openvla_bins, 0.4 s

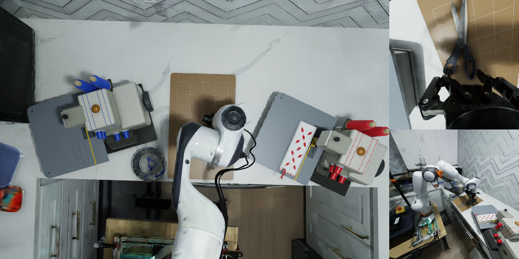R 96 -14 1109, -2 5 100, -95 -32 0, 77. Camera 1147, 0 -3 -100

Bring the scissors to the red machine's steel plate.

134 127 130 129 128 130 192
